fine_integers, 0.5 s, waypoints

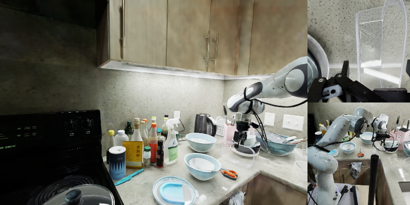R 610 -401 98, -4 14 -99, -18 97 15, 88. Camera 135 470 459, 88 -46 -10, -46 -89 2
60997,-40055,9804,2784,-30893,-2300,8840

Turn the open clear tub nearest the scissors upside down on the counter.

61313,-40148,10360,3065,-30914,-2703,8806
